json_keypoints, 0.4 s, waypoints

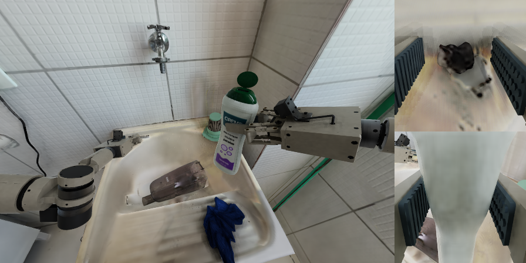R 612 -93 243, 59 70 -41, 76 -64 0, 34. L 773 288 19, 84 13 -53, 15 -99 1, 48. Base. Camera 376 -2 446, 71 0 -70, 0 -100 0
{"right": {"points": [541.2, -176.5, 292.2, 591.3, -75.4, 243.0, 632.5, -110.2, 243.1]}, "left": {"points": [672.0, 272.3, 82.4, 777.8, 254.1, 19.1, 767.5, 320.9, 18.6]}, "base": [0.0, 0.0, 0.000]}

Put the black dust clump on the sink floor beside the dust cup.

{"right": {"points": [541.5, -175.3, 292.5, 604.4, -85.2, 243.2, 619.6, -98.1, 243.2]}, "left": {"points": [671.4, 275.3, 84.4, 773.5, 280.9, 20.9, 770.4, 300.6, 20.7]}, "base": [0.0, 0.0, 0.004]}
